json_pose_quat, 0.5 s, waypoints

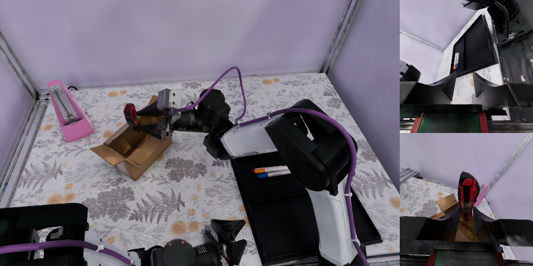R 370 117 209, 8 99 14, 90 -13 41, 34. L 99 -109 97, 27 -95 -16, -66 -6 -75, 44. Camera -105 -3 718, 63 -5 -77, -9 -100 -1
{"right": {"position": [0.370, 0.117, 0.209], "rotation": [0.382, -0.378, -0.538, -0.650], "gripper": 0.034}, "left": {"position": [0.099, -0.109, 0.097], "rotation": [0.138, 0.358, -0.672, 0.633], "gripper": 0.044}}

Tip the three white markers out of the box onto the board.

{"right": {"position": [0.391, 0.143, 0.235], "rotation": [0.368, -0.357, -0.534, -0.672], "gripper": 0.000}}
